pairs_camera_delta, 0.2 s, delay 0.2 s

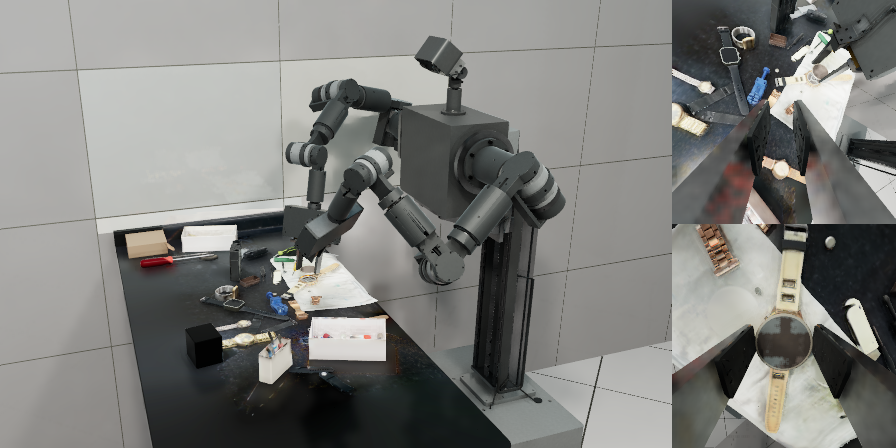R -75 116 1909, -10 99 13, -90 -15 40, 47. L -53 71 1684, -32 55 77, 67 -44 59, 17. Camera 811, 0 -94 -34

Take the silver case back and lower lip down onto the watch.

R: position x=+1 y=+4 z=+2 rotation rx=-0.1 ry=+0.0 rz=-0.1 grip=-6 | L: position x=-13 y=+18 z=-2 rotation rx=-8.2 ry=-4.0 rz=+7.2 grip=-1
